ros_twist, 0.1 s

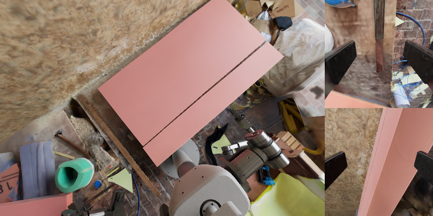R 153 -607 96, 100 4 -6, -5 -29 -95, 94. L 251 751 117, -1 10 -100, -100 3 1, 65. Camera 378 -34 1252, 12 -9 -99, -59 -81 0

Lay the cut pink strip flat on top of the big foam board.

right_twist: {linear: {x: -0.010, y: 0.076, z: -0.154}, angular: {x: 0.84, y: -0.16, z: 0.08}}
right_gripper: {position: 0.094}
left_twist: {linear: {x: 0.000, y: 0.000, z: 0.000}, angular: {x: 0.00, y: 0.00, z: 0.00}}
left_gripper: {position: 0.066}
